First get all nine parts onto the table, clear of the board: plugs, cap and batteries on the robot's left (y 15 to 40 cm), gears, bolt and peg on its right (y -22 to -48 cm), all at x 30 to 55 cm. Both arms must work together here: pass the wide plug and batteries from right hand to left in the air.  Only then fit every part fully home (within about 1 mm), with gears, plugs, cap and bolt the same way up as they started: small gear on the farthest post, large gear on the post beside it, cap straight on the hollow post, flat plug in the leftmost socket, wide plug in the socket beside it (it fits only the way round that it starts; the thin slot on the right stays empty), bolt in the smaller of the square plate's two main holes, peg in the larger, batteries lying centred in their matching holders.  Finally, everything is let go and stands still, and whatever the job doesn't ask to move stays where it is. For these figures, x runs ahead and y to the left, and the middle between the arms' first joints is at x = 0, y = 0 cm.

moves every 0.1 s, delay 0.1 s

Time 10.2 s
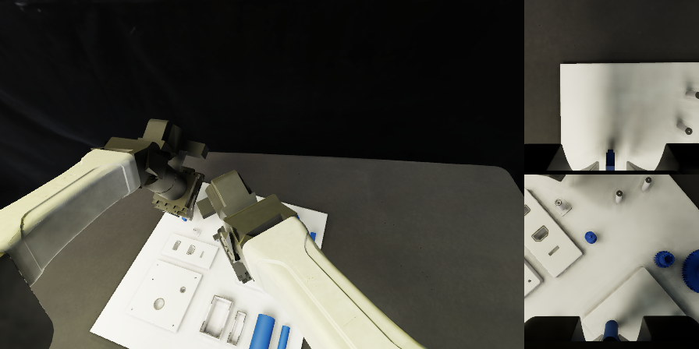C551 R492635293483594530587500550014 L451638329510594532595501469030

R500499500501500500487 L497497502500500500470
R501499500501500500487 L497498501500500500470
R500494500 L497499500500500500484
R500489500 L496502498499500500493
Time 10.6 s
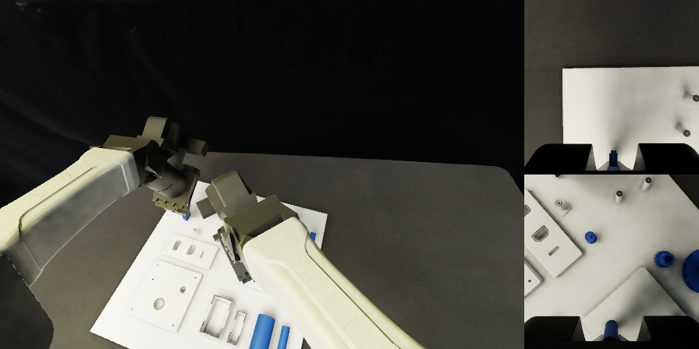C551 R492635293483594531587500550014 L451637330510594534595501468007

R500477500 L497502497498499500493
R500466500 L497501497499499500493
R506460499500502500490 L499499497
R512462498500503500490 L500497497
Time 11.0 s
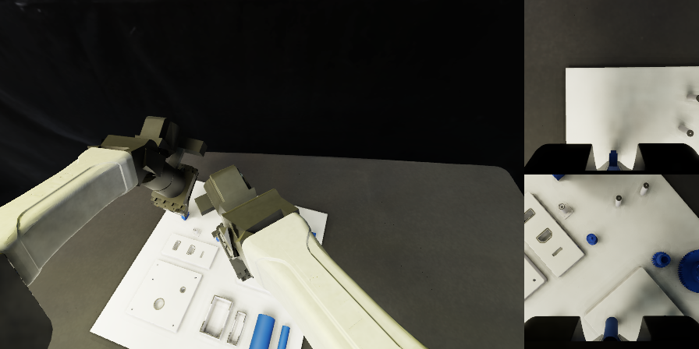C551 R491629294483593531587500550014 L450637331510594534595502469007

R527474492499507500490 L499492497
R540485487498511499490 L498487497
R538494488497510499490 L498487498
R539499489497512499490 L497483500500498500493
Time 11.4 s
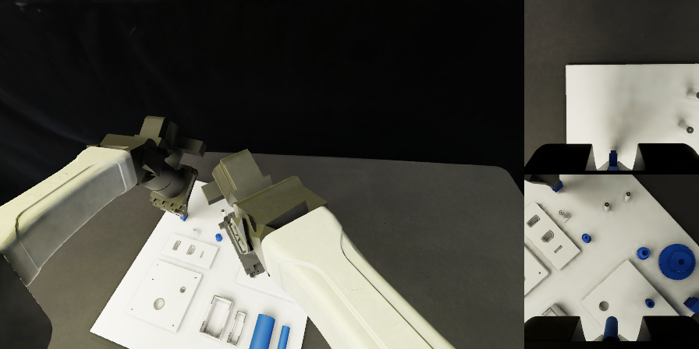C551 R500622291484593533590500544014 L450636330509594533595501469007

R538501490499512499490 L496481500
R542502487499513499490 L495478499500497500493
R546498489500515500490 L487480500500494500493
R546496493502515500490 L480483499499492500493
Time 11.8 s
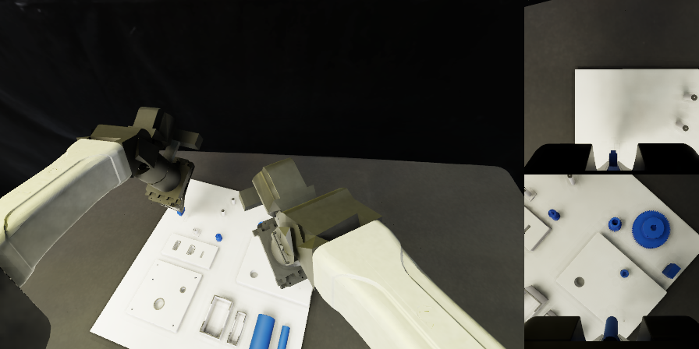C551 R512623286488594531594500534014 L449631331509594534595501470007

R546497494502515500490 L475484499499490500493
R545498492501515500490 L473486500500488500493
R544499491501514500490 L473490501500487500493
R544500491501514500490 L474492500500487500493
